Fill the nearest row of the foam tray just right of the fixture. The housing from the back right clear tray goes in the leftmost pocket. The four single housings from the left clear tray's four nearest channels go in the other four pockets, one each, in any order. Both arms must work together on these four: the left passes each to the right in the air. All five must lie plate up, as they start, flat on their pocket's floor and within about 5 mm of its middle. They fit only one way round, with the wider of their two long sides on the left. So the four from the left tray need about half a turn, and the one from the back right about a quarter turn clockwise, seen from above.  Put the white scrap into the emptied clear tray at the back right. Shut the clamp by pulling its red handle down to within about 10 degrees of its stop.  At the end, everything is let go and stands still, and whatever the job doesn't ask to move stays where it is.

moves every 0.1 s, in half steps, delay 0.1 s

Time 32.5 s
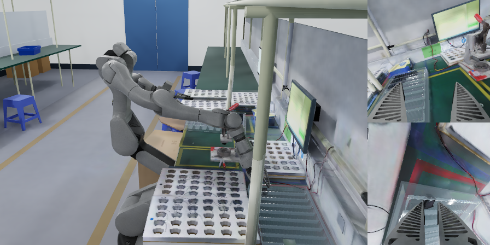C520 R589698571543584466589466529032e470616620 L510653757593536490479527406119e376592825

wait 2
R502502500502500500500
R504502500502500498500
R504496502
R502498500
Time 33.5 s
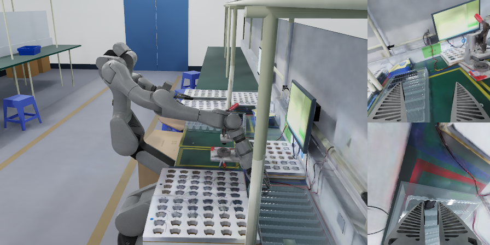C520 R589698571544584466589465529032e470616620 L510653757593536490479527406119e376592825

R506498499502502498500
R510498499502502496500
R506498501
hold
hold
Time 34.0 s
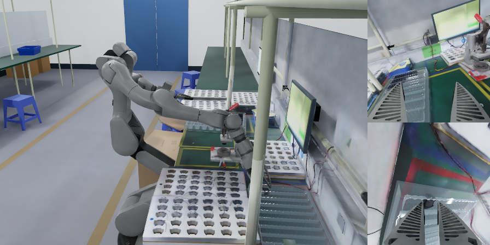C520 R591698571545583467589463528032e470615621 L510653757593536490479527406119e376592825

R498504498
R498504498
hold
hold
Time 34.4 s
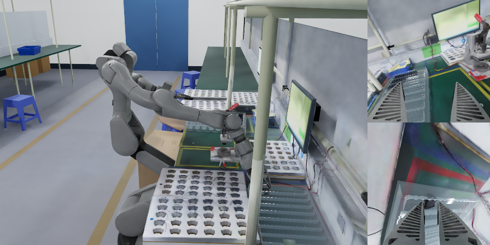C520 R590698570545583466589463527032e470615621 L510653757593536490479527406119e376592825

hold
R498494504498500500500
R494488505496500502500
R494486501494500501500
R500482498492500499500
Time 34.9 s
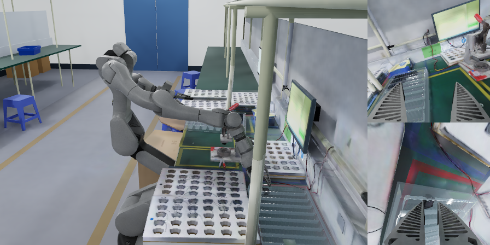C520 R590696572545583466589464529032e469616620 L510653757593536490479527406119e376592825

R510488495492502497500
R519492494491502495500
R526496495493502493500
R524496495497502492500
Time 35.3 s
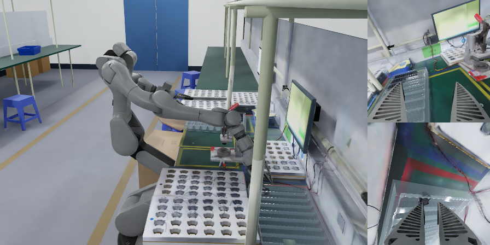C520 R593694572547580462588463531032e469617620 L510653757593536490479527406119e376592825

R517498494497502492500
R511496493
R507502493500500496500
R509500493501500494500
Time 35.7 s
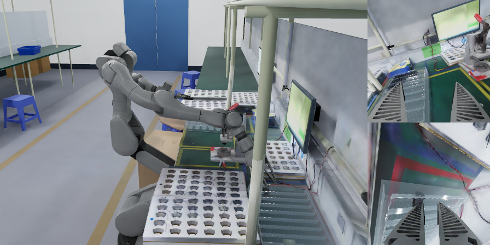C520 R597694572550577461586459530032e470617623 L510653757593536490479527406119e376592825

R508500495501500494500
R506504495501502494500
R507504493501502494500
R505504493501502494500
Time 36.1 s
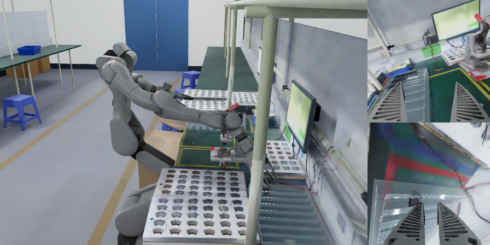C520 R599693571554575462584455531032e469618622 L510653757593536490479527406119e376592825

R502504496
R498502496
R498502496
R497502494
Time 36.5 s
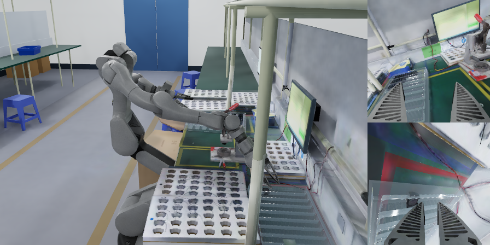C520 R600693571556574462583453530032e469618622 L510653757593536490479527406119e376592825

R497502494
hold
hold
hold
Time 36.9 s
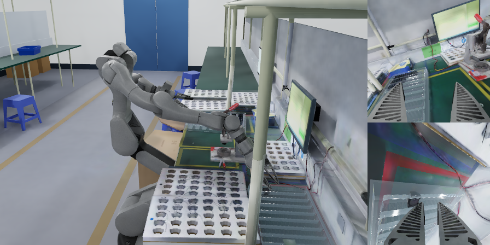C520 R599694571555574462583453530032e469618622 L510653757593536490479527406119e376592825

R504502500502500498500
R506506499504500496500
R504508500502500496500
R502510500502500496500
R504512500501500494500
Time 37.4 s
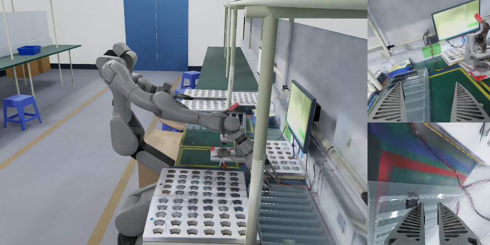C520 R601694571557573463582450529032e469619622 L510653757593536490479527406119e376592825

R502510498
R494508499
R492508501500500504500
R488508499499500506500e504496502
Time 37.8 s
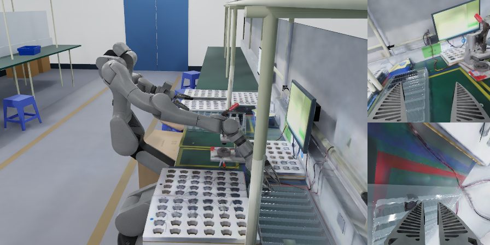C520 R601695570559572463581448528032e468620622 L510653757593536490479527406119e376592825

R489504505497498508500
R489504505497498508500
R489504505497498508500
R488504503497498508500
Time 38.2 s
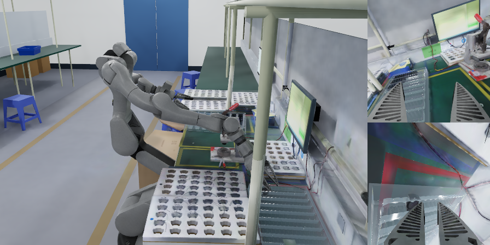C520 R599696571556574462583452528032e468620622 L510653757593536490479527406119e376592825

R490504503497498508500
R490502503497498508500
R488502503495498509500
R488502503495498507500
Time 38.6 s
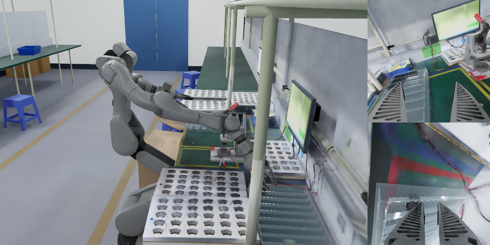C520 R597696571552576461585456529032e469618623 L510653757593536490479527406119e376592825

R494502505
R496502498
R496504496
R496502496
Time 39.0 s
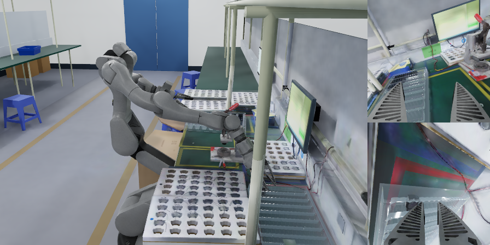C520 R596696572551576461586458530032e469618623 L510653757593536490479527406119e376592825

R496502496
R496504496
R498504498
hold
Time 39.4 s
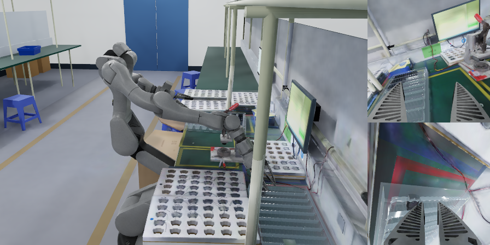C520 R596696571551576460586458530032e469619623 L510653757593536490479527406119e376592825

hold
hold
hold
R500494500
R502488500
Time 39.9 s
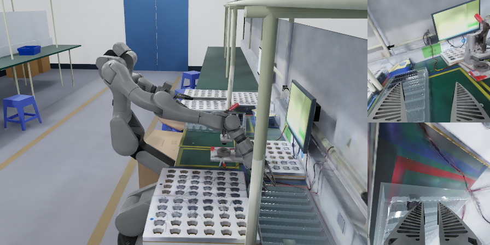C520 R596696571551576460586458530032e469618623 L510653757593536490479527406119e376592825

R496484500500500504500
R492482503498500504500
R484486504497502510500
R474496503496504515500
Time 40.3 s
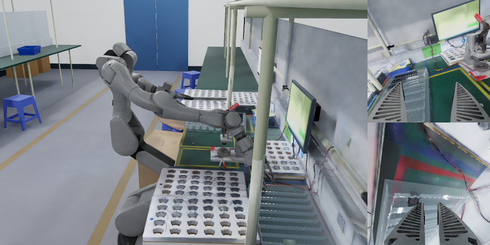C520 R594694571548578459587462530032e469618622 L510653757593536490479527406119e376592825

R487494506497502508500
R490494505499502506500
R486496504499502506500
R486496504498502504500
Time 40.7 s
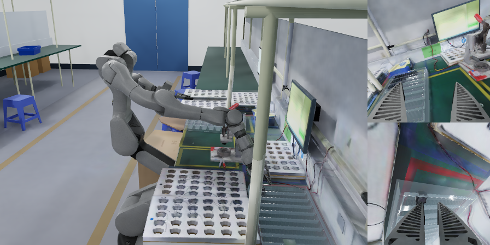C520 R590694572541580456591469528032e471617623 L510653757593536490479527406119e376592825

R492498501
R492500497500502502500
R490498497
R490498499
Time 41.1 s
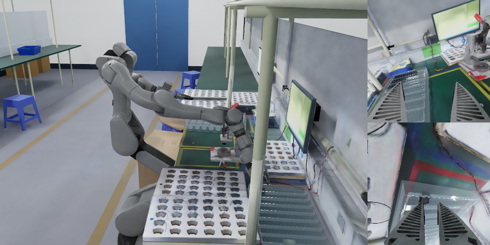C520 R588694572539581456592471528032e470617622 L510653757593536490479527406119e376592825

R488500499502504500500
R488500499
R492500501
R496502500
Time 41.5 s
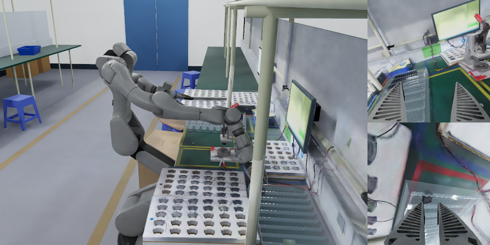C520 R586693572538581455592471527032e468618620 L510653757593536490479527406119e376592825

hold
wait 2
R500504502500502502500
R500508500498502502500
R506502503
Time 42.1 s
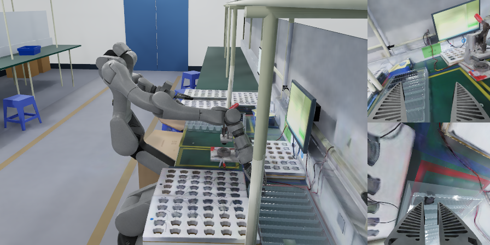C520 R585695572537581455593472525032e468618621 L510653757593536490479527406119e376592825

R506502499494500501500
R506504497494500501500
R506502501
R506500499
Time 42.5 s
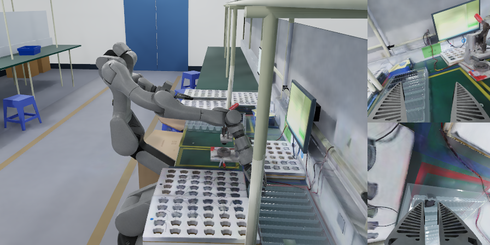C520 R585697572536581453593473525032e470618624 L510653757593536490479527406119e376592825

R506502497
R506504495
R506504495
R506502497
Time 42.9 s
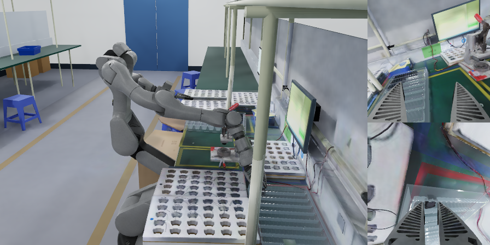C520 R585698571536581453593473525032e471618625 L510653757593536490479527406119e376592825

R506502499
R504500500
hold
hold
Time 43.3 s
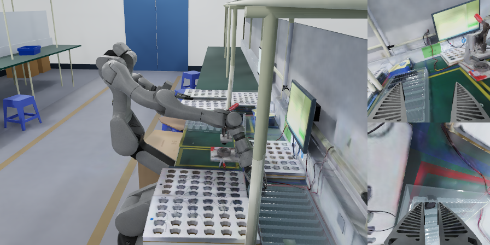C520 R586699571536580453593473525032e471617627 L510653757593536490479527406119e376592825

hold
hold
hold
hold
hold
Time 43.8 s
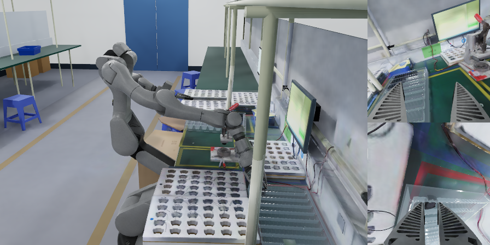C520 R586699571536580453593473526032e471617627 L510653757593536490479527406119e376592825

R502500500e505496510
R502502500e505496511
R497512506
R498504500
hold
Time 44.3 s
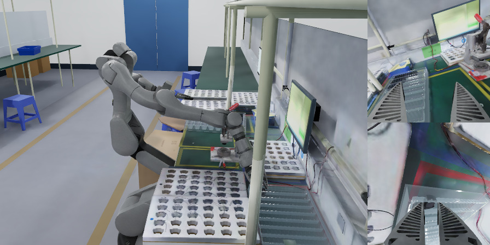C520 R586698571537580453593473526032e472617628 L510653757593536490479527406119e376592825

hold
hold
hold
hold
hold
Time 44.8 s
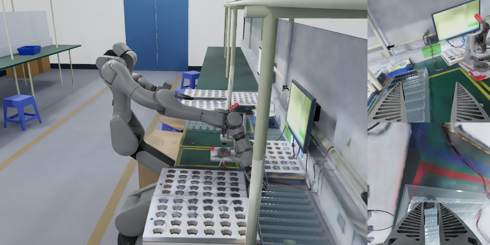C520 R586698570537580453593473526032e472617628 L510653757593536490479527406119e376592825

hold
R498504500
R498504500
hold
Re505496508
Re505496508
R498504504
hold
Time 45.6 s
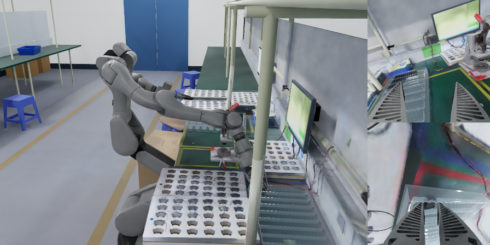C520 R586699570537580453593473526033e472617629 L510653757593536490479527406119e376592825

R500500502500500502495
R500500502500500500495
R500498502500500500495
R500498500500500500495
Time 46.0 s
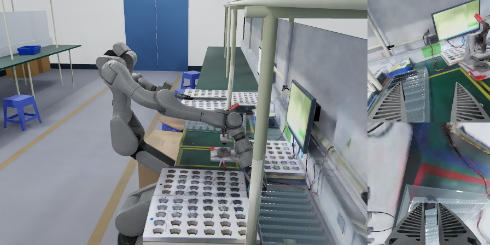C520 R586699571536580453593474526029e472617630 L510653757593536490479527406119e376592825

R500498498500502500495
R500498498500502500495
R500498498500500500509
hold
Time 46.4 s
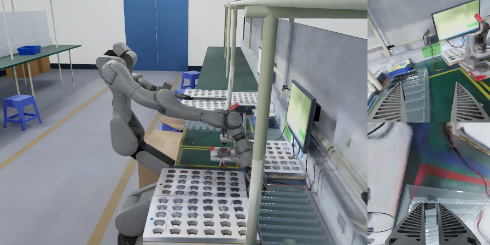C520 R586699571536580453593474526028e473617630 L510653757593536490479527406119e376592825

hold
hold
hold
hold
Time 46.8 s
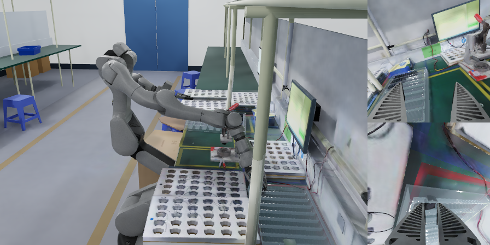C520 R586699571536580453593474526028e472617629 L510653757593536490479527406119e376592825

R500488498
R498480500
R496470500
R494466501
R490458503
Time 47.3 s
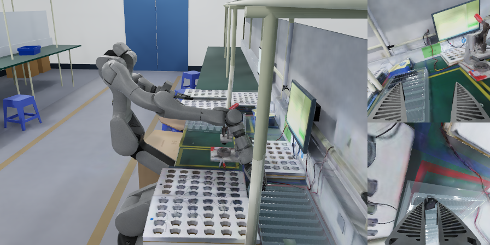C520 R585695571536580453593474527028e470618625 L510653757593536490479527406119e376592825

R487452506
R492472501
R498492498
hold
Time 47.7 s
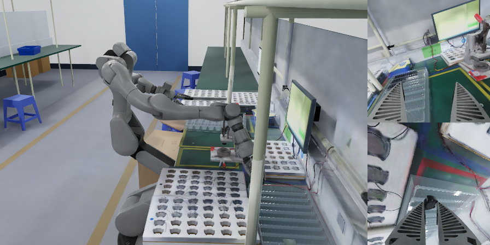C520 R583688572536580452593474527028e467620620 L510653757593536490479527406119e376592825

hold
hold
R480492522504504500500
R461486545506504499500
R463490544
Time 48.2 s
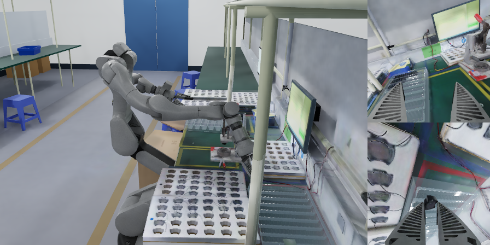C520 R581686575535581453593474525028e465620618 L510653757593536490479527406119e376592825

R458492543504502502500
R458476537506504499500
R471450515504506496500e485430423
R472454519504506496500
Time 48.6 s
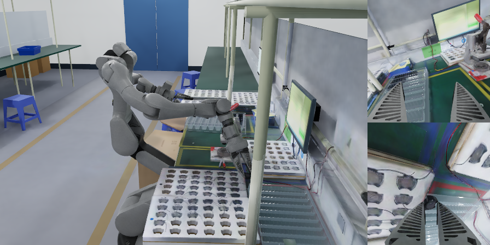C520 R571688587533584457594475523028e459617605 L510653757593536490479527406119e376592825

R466462534506504495500
R462470536506504495500
R460476535506504497500
R454482537506504499500
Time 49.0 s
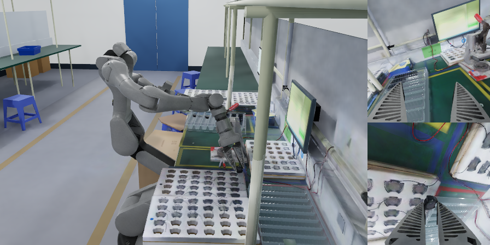C520 R561684594532586459594474520028e456607596 L510653757593536490479527406119e376592825

R450482540508504497500
R472482523506502497500
R468490522504502500500
R451496534506502501500e490470483
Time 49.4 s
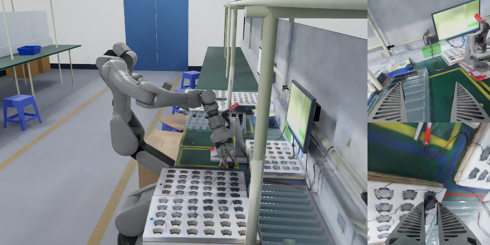C520 R553682601531587463595473517029e453601591 L510653757593536490479527406119e376592825

R446490542508502499500
R475484525
R466494524504502500500
R453496533506504499500e495474490
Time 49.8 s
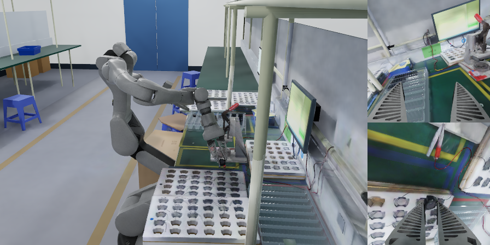C520 R543682608531589466595473515029e451598588 L510653757593536490479527406119e376592825

R444492542506504499500e495472490
R475484525
R471496525504502500500
R454506535506502501500
